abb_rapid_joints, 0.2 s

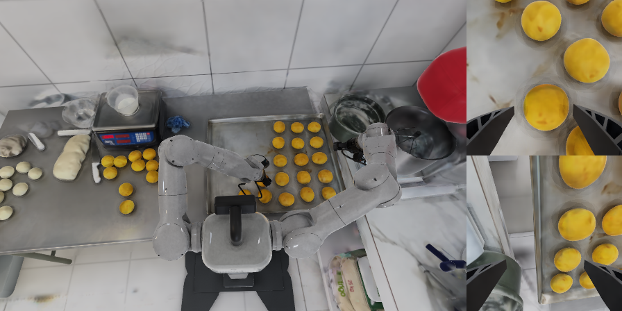R joints -123 37 76 -68 -68 -38 -39, 451 -544 134, 34 14 -93, -1 99 15, 89. L joints 152 90 -147 -108 -155 16 35, 340 -137 64, 27 -29 -92, -72 -69 1, 81. Camera -164 -6 1200, 49 1 -87, -3 -100 -2
T_ROB_R: MoveAbsJ [-122.9,37.1,76.0,-67.7,-68.4,-37.6,-39.0], vmax, fine, tool0;
T_ROB_R: g_MoveTo 89.0;
T_ROB_L: MoveAbsJ [151.5,89.7,-146.6,-107.6,-154.6,15.5,35.4], vmax, fine, tool0;
T_ROB_L: g_MoveTo 81.4;

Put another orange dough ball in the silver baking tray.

T_ROB_R: g_MoveTo 89.4;
T_ROB_L: MoveAbsJ [150.2,89.1,-146.7,-108.0,-155.0,16.0,35.1], vmax, fine, tool0;
T_ROB_L: g_MoveTo 82.2;
